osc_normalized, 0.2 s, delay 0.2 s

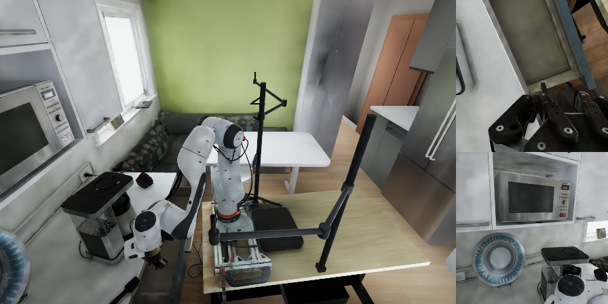R 342 297 87, 12 -19 -97, -85 49 -20, 35. Camera 79 891 976, -8 -86 -50, -100 9 0

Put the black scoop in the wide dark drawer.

[0.091, 0.083, 0.037, 0.056, 0.010, -0.025, 0.17]
